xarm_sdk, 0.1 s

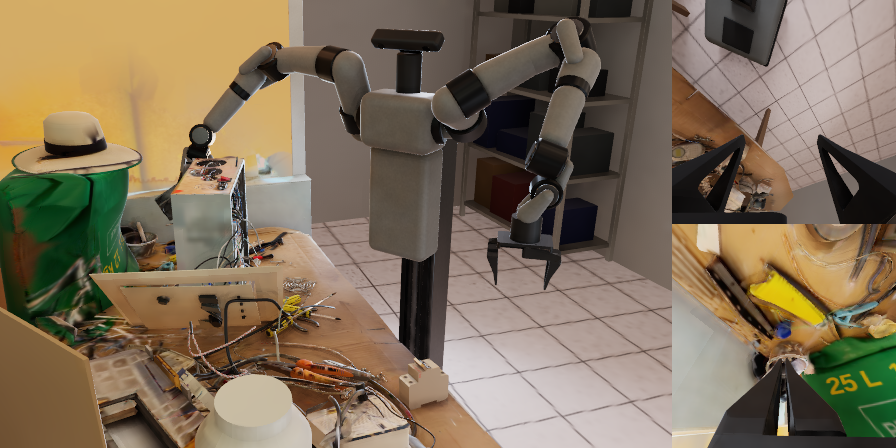R 264 -597 100, 27 -20 -94, 81 57 11, 4. L 239 392 170, 0 0 -100, -37 93 0, 89. Base. Camera 1389 788 713, -76 -56 -34, -59 80 0
right.set_servo_cartesian([263.8, -596.9, 100.0, 173.3, 18.5, 123.1])
right.set_gripper_position(41)
left.set_servo_cartesian([239.2, 391.9, 170.3, 179.8, 0.1, -158.1])
left.set_gripper_position(841)
base.move(0.0, 0.0, 0.0)

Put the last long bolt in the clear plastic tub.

right.set_servo_cartesian([301.6, -639.4, 98.2, 170.5, 23.0, 117.6])
right.set_gripper_position(0)
left.set_servo_cartesian([239.1, 391.7, 170.5, 179.9, 0.0, -158.1])
